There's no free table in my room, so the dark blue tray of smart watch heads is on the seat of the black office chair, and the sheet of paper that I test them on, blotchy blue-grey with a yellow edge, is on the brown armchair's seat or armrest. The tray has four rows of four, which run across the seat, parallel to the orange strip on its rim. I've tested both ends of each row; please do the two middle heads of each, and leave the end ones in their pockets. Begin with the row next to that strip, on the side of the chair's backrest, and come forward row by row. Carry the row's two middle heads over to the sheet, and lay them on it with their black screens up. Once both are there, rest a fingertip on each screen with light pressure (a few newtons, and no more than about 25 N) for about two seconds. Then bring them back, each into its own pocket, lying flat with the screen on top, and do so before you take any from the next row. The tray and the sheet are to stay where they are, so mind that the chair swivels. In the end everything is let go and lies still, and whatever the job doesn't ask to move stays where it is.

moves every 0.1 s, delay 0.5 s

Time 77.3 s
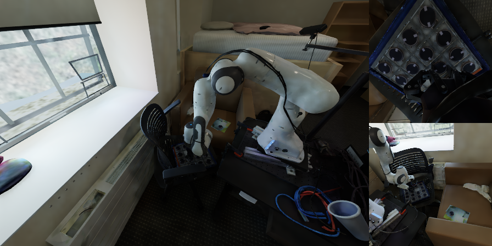C540 R510714404503600500453502412045e540545394

R559479584499497500490
R559487584499497501490
R556492582499497501490
R554495581499496502490
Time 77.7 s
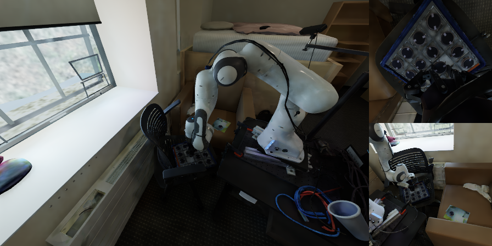C540 R513704411503600501451503413045e543537398

R551496581499496502490
R550497582499496502490
R549498585499497502490
R549499586499497501490
